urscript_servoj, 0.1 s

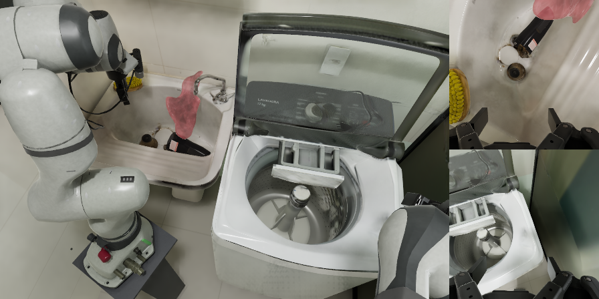R joints -2 -61 -5 -163 -2 130 -8, 357 -342 690, 47 -1 -88, 3 -100 2, 88. L joints 42 14 0 -131 2 145 83, 396 666 420, -1 1 -100, -68 -73 0, 87. Camera -61 -96 1282, 45 29 -84, 55 -84 0
servoj([-0.0434, -1.0682, -0.0923, -2.8513, -0.0325, 2.2609, -0.1460]) # right
rq_move(0) # right
servoj([0.7277, 0.2389, 0.0027, -2.2793, 0.0321, 2.5296, 1.4406]) # left
rq_move(4) # left

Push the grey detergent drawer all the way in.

servoj([-0.0017, -1.0252, -0.0727, -2.8998, -0.0099, 2.3498, -0.1357]) # right
servoj([0.7321, 0.3309, 0.0019, -2.2448, 0.0500, 2.5920, 1.4886]) # left
rq_move(31) # left
